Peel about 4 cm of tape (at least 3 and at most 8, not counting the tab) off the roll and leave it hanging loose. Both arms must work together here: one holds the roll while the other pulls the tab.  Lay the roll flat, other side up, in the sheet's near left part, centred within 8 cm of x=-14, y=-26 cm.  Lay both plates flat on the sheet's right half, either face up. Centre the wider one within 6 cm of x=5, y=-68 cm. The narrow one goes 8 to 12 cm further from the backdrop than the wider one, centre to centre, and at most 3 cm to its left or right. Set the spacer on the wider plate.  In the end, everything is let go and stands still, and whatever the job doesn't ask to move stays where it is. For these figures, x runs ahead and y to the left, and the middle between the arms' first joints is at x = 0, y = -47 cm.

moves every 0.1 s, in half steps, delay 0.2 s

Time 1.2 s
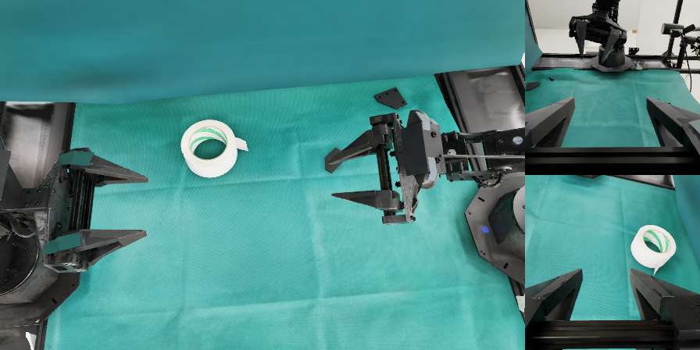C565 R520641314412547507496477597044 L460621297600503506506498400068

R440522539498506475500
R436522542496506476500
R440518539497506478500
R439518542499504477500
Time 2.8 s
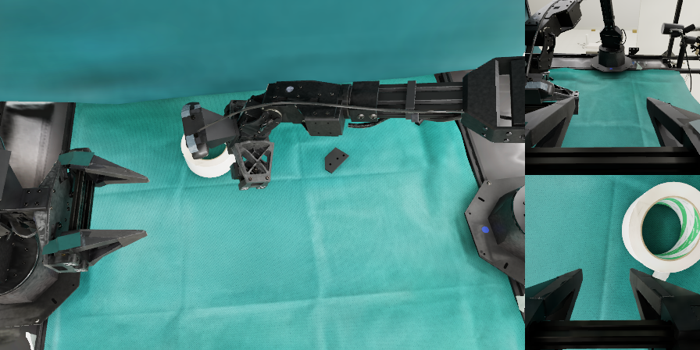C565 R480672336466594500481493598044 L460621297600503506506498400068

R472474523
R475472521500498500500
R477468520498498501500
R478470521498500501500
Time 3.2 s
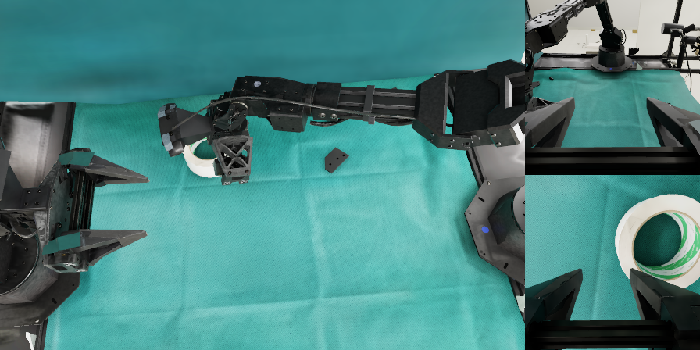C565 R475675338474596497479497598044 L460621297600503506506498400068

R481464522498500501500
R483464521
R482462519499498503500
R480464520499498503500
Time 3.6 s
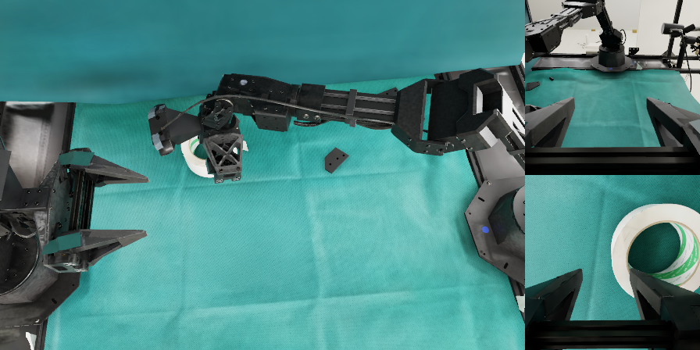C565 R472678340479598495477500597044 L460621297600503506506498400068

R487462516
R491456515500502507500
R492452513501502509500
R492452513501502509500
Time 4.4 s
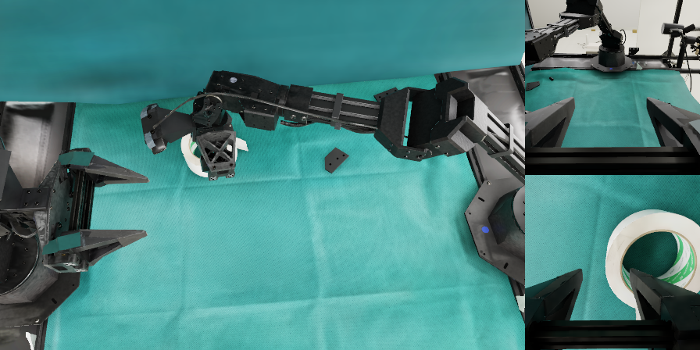C565 R471678341481598494476501597044 L460621297600503506506498400068

R497468502502500506500
R496478501
R497492499
hold
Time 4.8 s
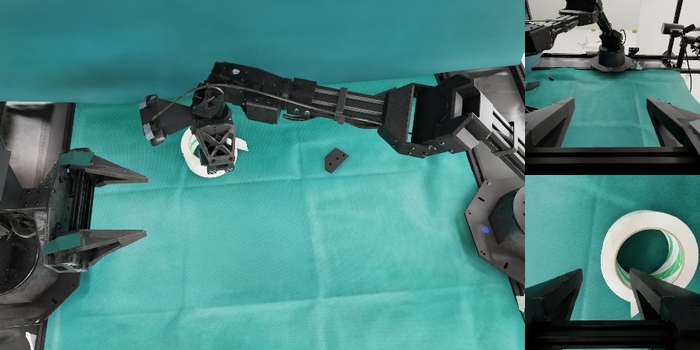C565 R471674342478597495477500597044 L460621297600503506506498400068

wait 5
R498518501501502502492
R497536502499506503492
R499548498500506500495
R503552498
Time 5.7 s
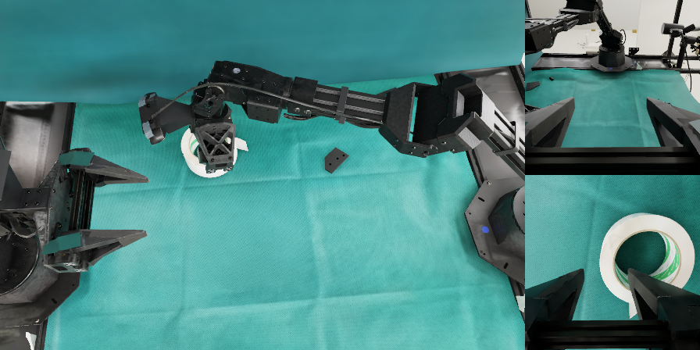C565 R469676342476597496478499597037 L460621297600503506506498400068

R505548497
R506546498
R505538497
R506538498
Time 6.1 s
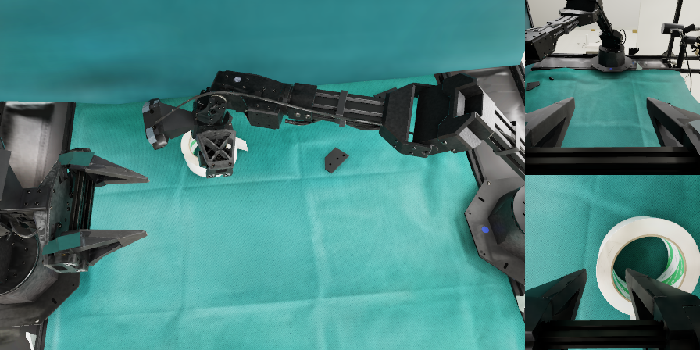C565 R469679343475597496479498598036 L460621297600503506506498400068

R508544497497502495500
R508548495498502494500
R508548495498502494500
R508548497498502494500
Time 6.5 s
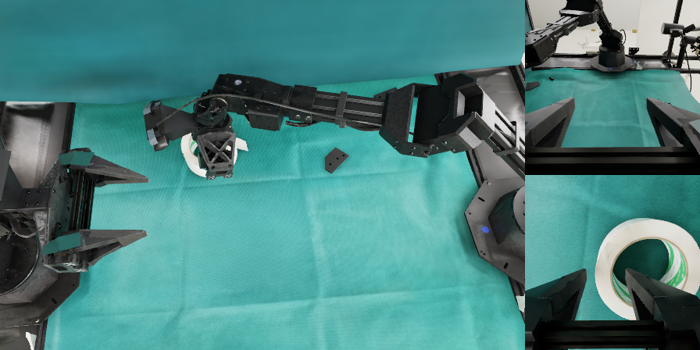C565 R469681343474596496479498598036 L460621297600503506506498400068

R508546495497502492500
R509542496497500492500
R511544495497500492500
R511542495497502492500
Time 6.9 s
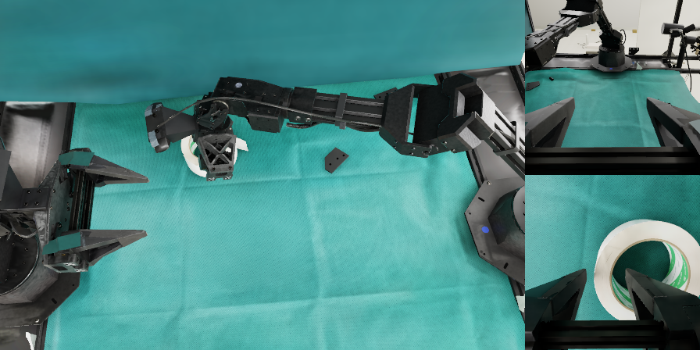C565 R468682343473596497480498598036 L460621297600503506506498400068

R511540495497500492500
R511536495497500492500
R507530496498500494500
R505520497
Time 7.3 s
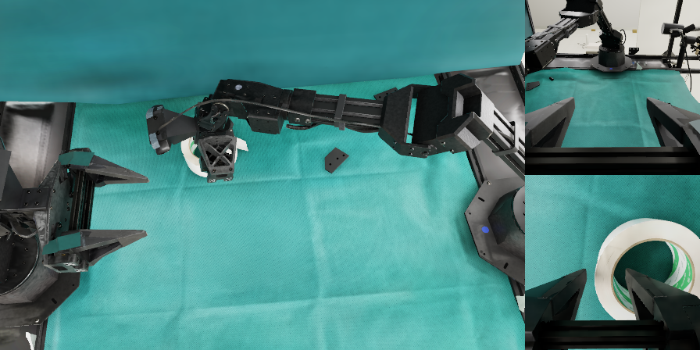C565 R469685342474597496480499598036 L460621297600503506506498400068

R503510498
R502504499
hold
hold
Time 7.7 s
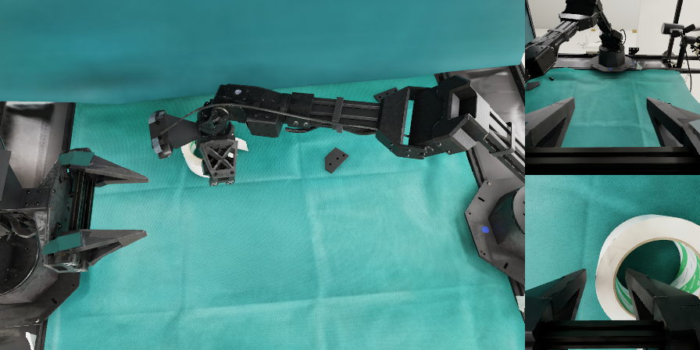C565 R470687342476597496480499598036 L460621297600503506506498400068

hold
hold
R500500500500500500464
R499500498500500500464
R500500500500500500478
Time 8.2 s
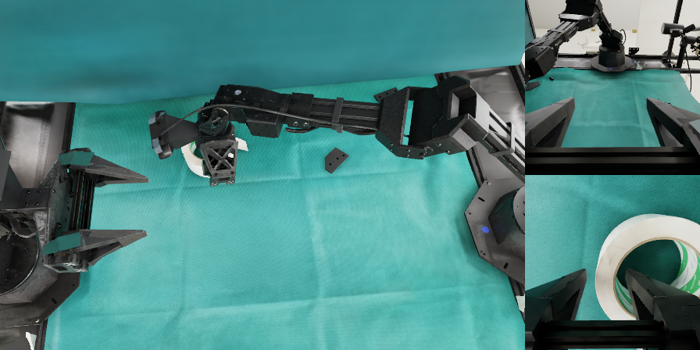C565 R470687342476597496480499598022 L460621297600503506506498400068

R500500500500500500481
R500500500500500500481
R500500500500500500481
R501480497501502502490
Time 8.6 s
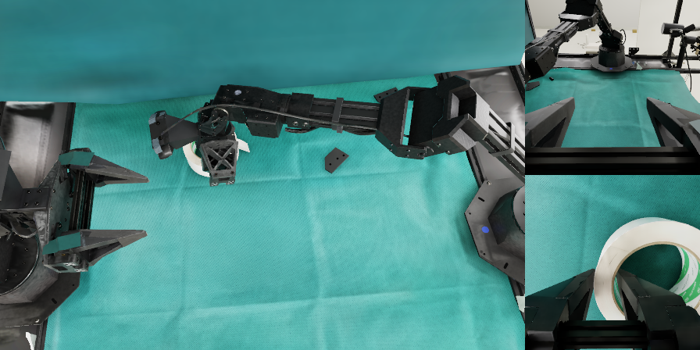C565 R470687342476597496480499598019 L460621297600503506506498400068

R502462496501502504490
R511444483504504514490
R514426474508506523490
R517416460511508538490
R520414446512508547490
R524420441512506552490
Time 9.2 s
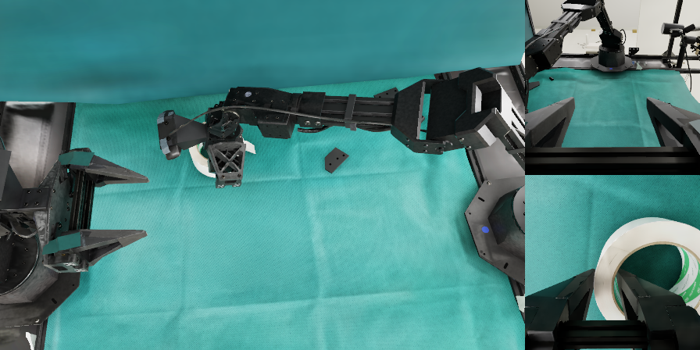C565 R474683339469595499484496599019 L460621297600503506506498400068

R525426443511504553490
R528432444509504554490
R530434447507504555490
R530434447504502554490
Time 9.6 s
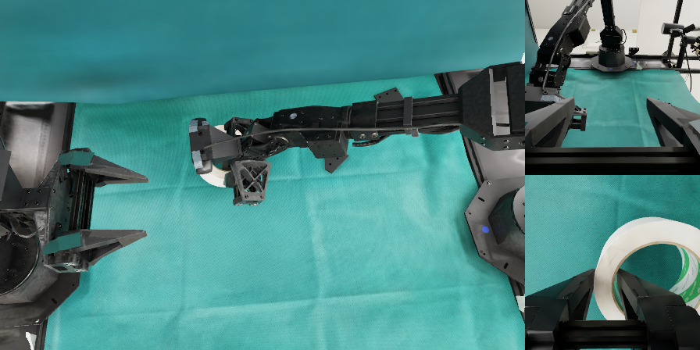C565 R479675329444583506490486599019 L460621297600503506506498400068

R529434445504500554490
R530438447502500554490
R530440447502498554490
R532442443499492553490
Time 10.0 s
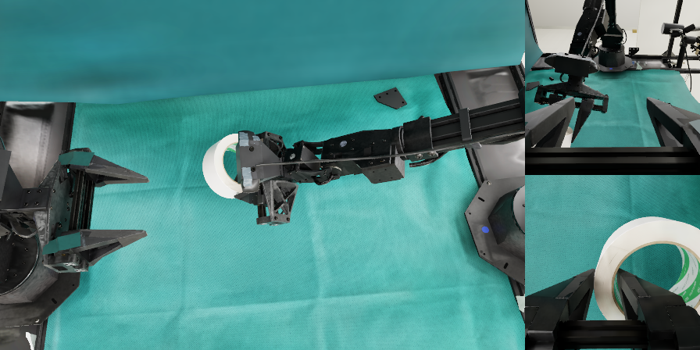C565 R485668320422563508497483599019 L460621297600503506506498400068

R532442443499492553490
R534446442496490553490 L512514500499500498478
R534446442495490551490 L522528497497500499478
R535448444492490550490 L537548495496500498488
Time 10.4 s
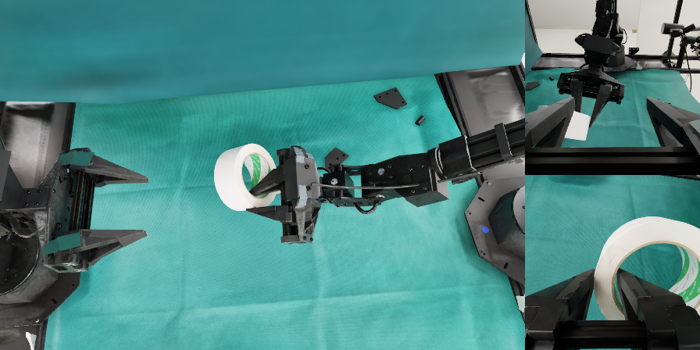C565 R491661311407537504498484599019 L460622297600503506506499400058

R535446444491488552490 L545558492
R536450445488488548490 L551566493498498497500
R535460448489486545490 L551566493
R525480462493490529490 L534546494
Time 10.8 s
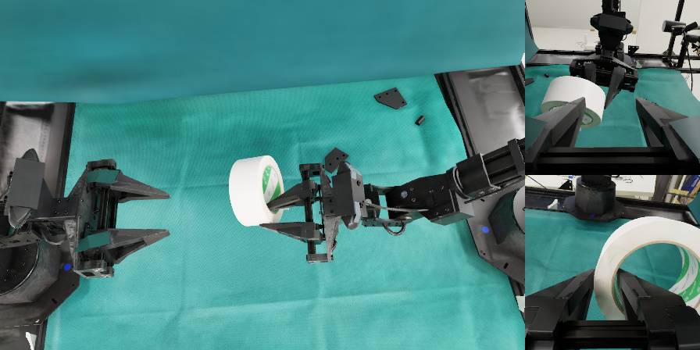C565 R497652302400509497497489599019 L468631297600502506506496400046

R526484464491488527490 L533546495503498498500
R527484461490488528490 L536548496504496495500
R525488465493490526490 L532542494502496496500
R525490465493488522490 L529530493504498495500
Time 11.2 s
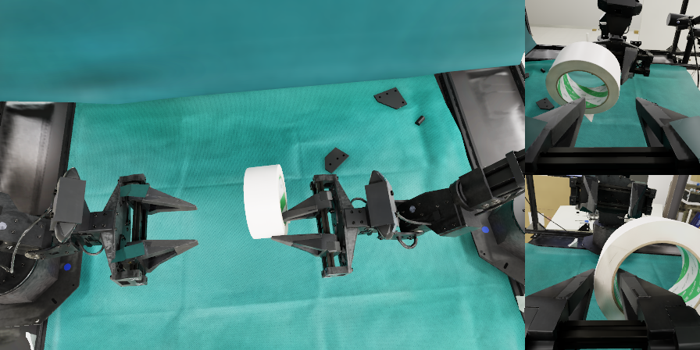C565 R501647295401489492492494600019 L475642296600502508508496400046

R522492469491488520490 L528522496504498495500
R521494474491490520490 L528518496506496494500
R519496478494492516490 L526514495504498495500
R514498481497494509490 L516506495503500493500
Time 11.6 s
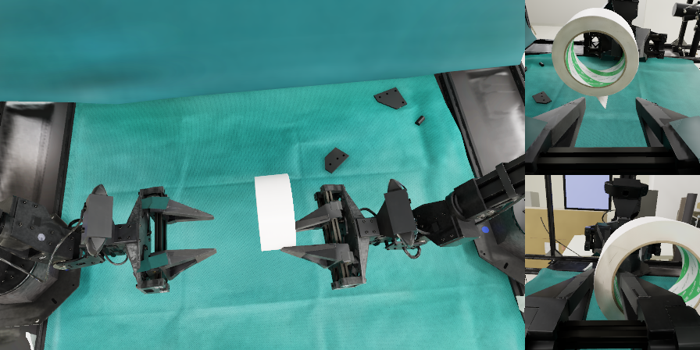C565 R504644290404474487487497599019 L479649295599502510510498401046

R512502485497494507490 L513502498501498494500
R511506488496494505490 L512500497
R513504487495494508490 L512500497501498494500
R513504487497494507490 L512502497
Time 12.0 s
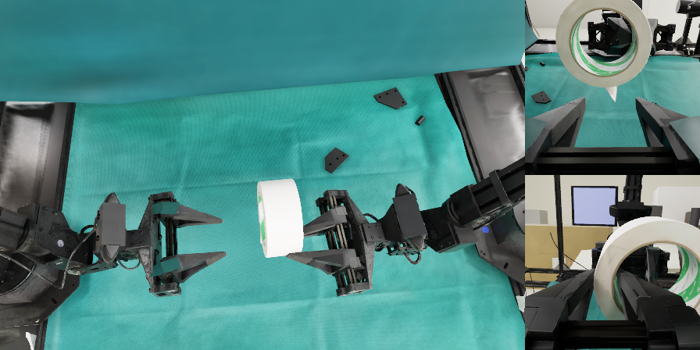C565 R506642288406468485485499599019 L482652295599501511511499401046

R513502484497494507490 L512500497
R512504485496494505490 L512500497502500496500
R510506489 L508496497
R506508494 L505492497
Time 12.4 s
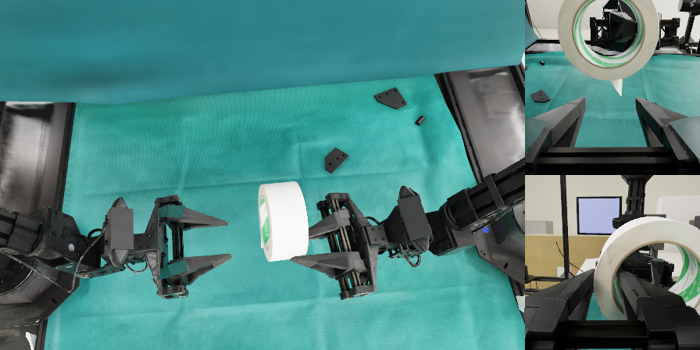C565 R507641286408463483482500598019 L484655295599501512512500401046

R505510497 L502488496
R505510497 L502486496
R503508498 L502486496
R505510497 L501488497
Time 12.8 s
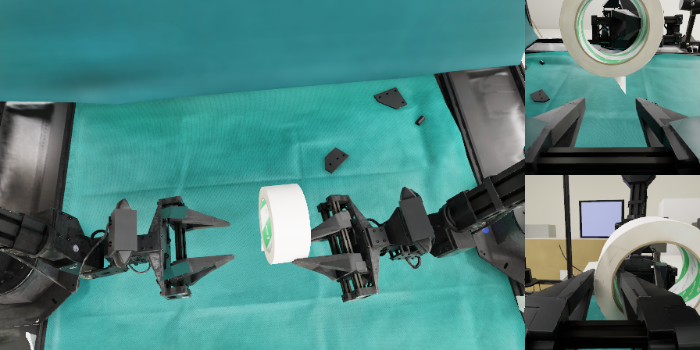C565 R507641286409462483482500598019 L484655295599501512512500401046

R503508498 L502488499
R503504498 L500490500
L500494500
hold
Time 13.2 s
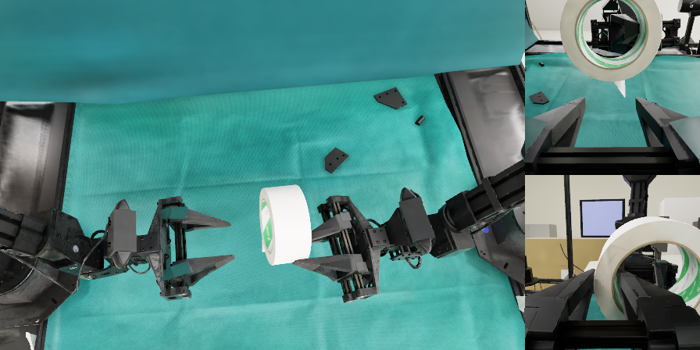C565 R508642286409463483481501598019 L484654294599499512512500401046

hold
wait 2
L514510496497498492495
L526522492493496486495
L542530492490494480500
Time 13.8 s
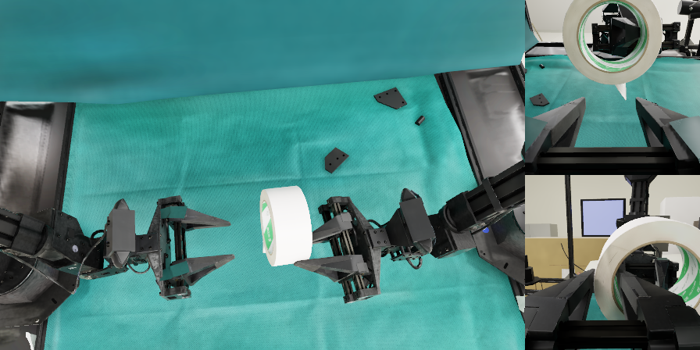C565 R508642286409463482481501598019 L485654294599497512512500401045

L549532492490496480500
L534524494494496487500
L531516499496498493500
L530512502
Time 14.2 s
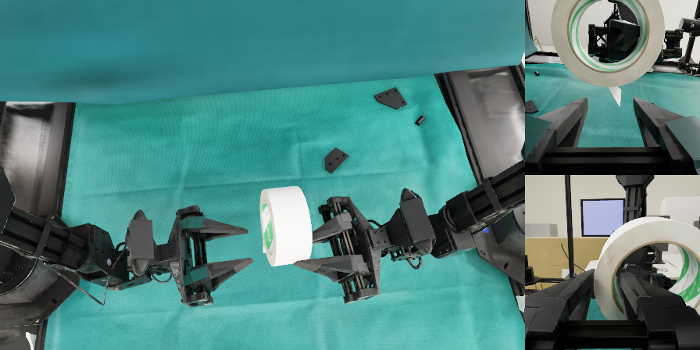C565 R508642286409463482481501598019 L493658293598487515515494401042

L530510506
L520510506
L517508508
L516508506
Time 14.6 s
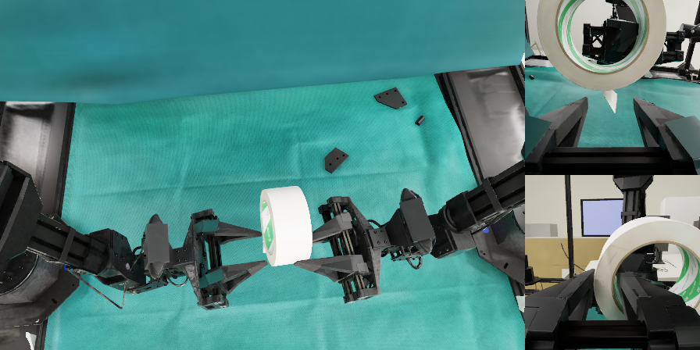C565 R508642286409463482481501598019 L498659293598485515514493401042

L516508506
L515508509
L511506510
L512506507
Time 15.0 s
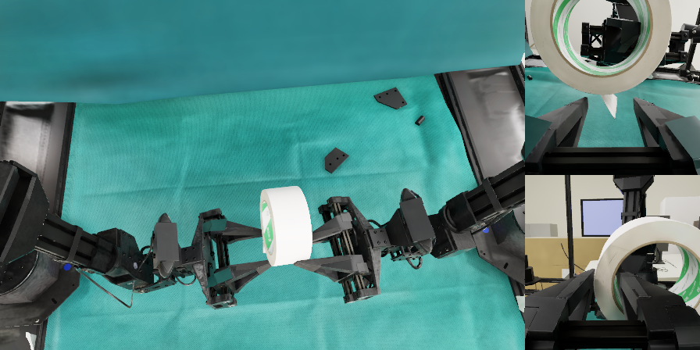C565 R508642286409463482481501598019 L500659293598485515514492401042

L512508507
L509506506498498501460
L503506508499498503460
L500506507499498503473
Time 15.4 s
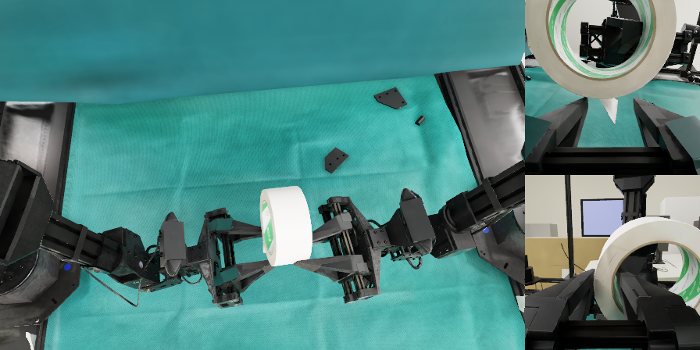C565 R508642286409463482481501598019 L503660293598485515514492401027

L499506506499498503492
hold
L499504503
hold
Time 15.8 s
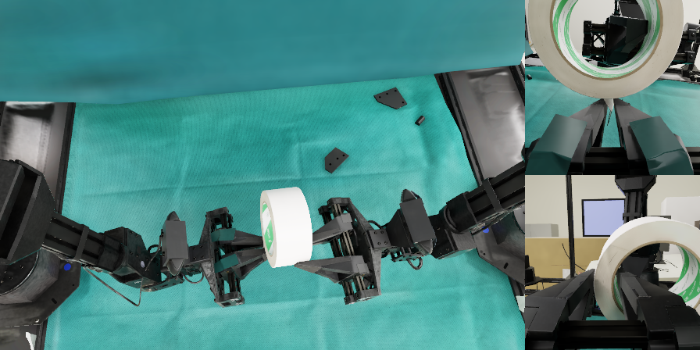C565 R508642285409463482480501598019 L503660294598485516515492401004

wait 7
L497508507513502501497
L495514518524502504497
L492520532534502504497
L491526537540502507497
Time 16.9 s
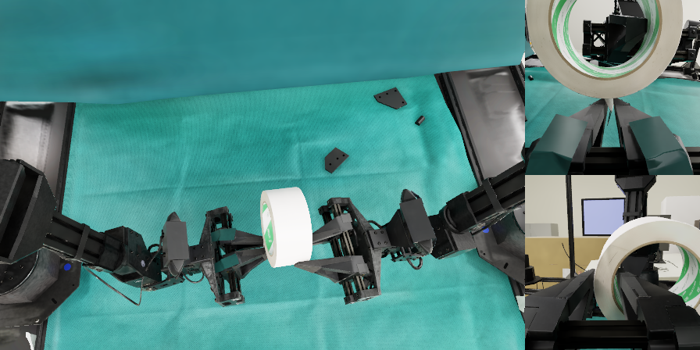C565 R508642285409463482481501598019 L503660294598485514514499401003

R499498496 L489530545542502509497
R500498493 L487528549540502510498
R500498493 L486522548540504510498
R501500494 L487516546537504509498
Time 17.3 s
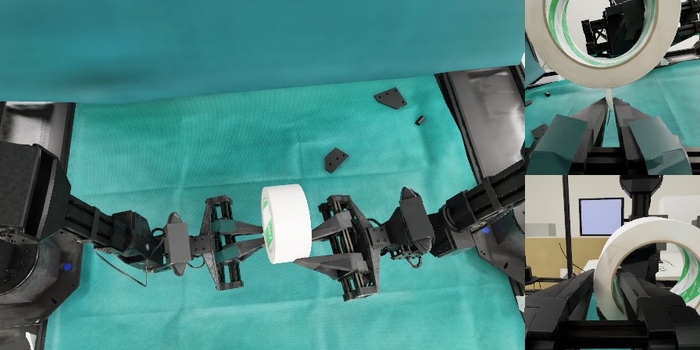C565 R508642286408463483482501598019 L502663301598485509512525404003

R501500494 L487514535523500506498
R501498494 L489512531518500505498
R499498496 L489512527518500505498
R499498496 L490508533518500505498
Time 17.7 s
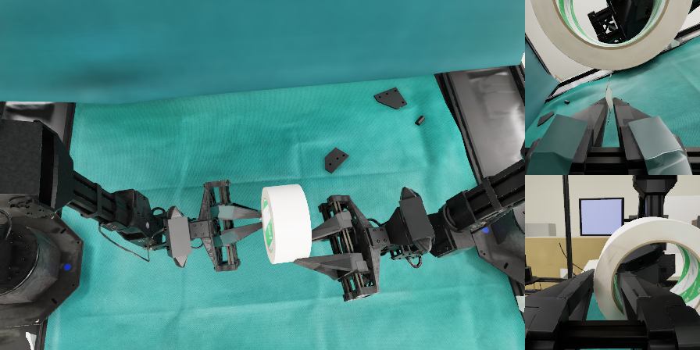C565 R508642286409463483481501598019 L501665306599487504509544411002

L492508532513498506498
L493506529510498505498
L491502527509498503498
L491500527511498502498
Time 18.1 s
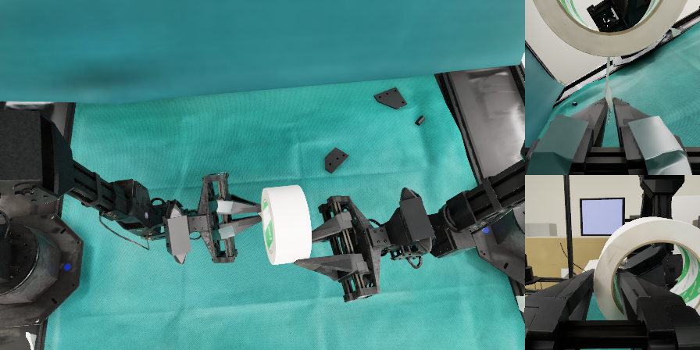C565 R508642286409463483481501598019 L500666310599489501507553416002

L492498532511498502498
L493500526507498503498
L495500522
L497498517
